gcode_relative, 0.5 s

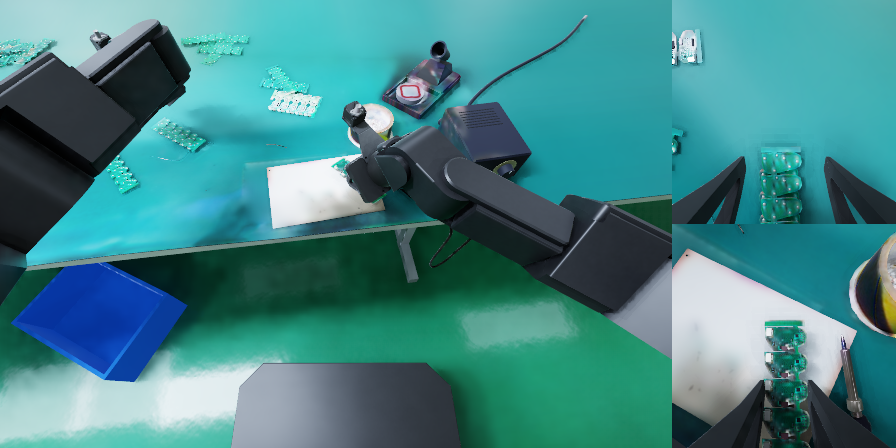R 560 -15 35, 46 36 -81, 62 -78 1, 33. L 727 398 46, 28 42 -86, 84 -55 1, 61. Base. Camera 219 26 460, 50 0 -87, 0 -100 0

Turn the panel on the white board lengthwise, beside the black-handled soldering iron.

T1 G91 G1 X-3.1 Y-8.5 Z0.6 A0.7 B0.2 C-13.3 S26.7
T2 G91 G1 X5.7 Y10.8 Z-15.0 A1.5 B0.1 C-0.5 S61.9
